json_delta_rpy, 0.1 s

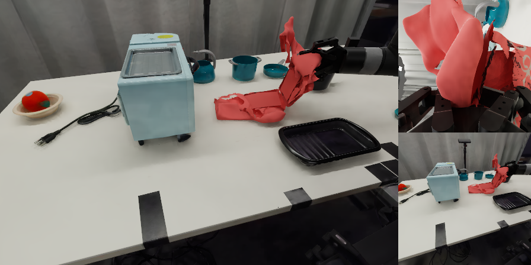R 619 -126 178, 60 80 -3, 2 -5 -100, 20. Camera 150 406 405, 73 -28 -63, -38 -92 -3

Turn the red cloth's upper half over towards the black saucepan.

{"arm": {"position": {"x": -0.7, "y": -0.8, "z": -0.6}, "rotation": {"roll": 0.3, "pitch": -0.3, "yaw": 0.0}, "grip": 0.00}}
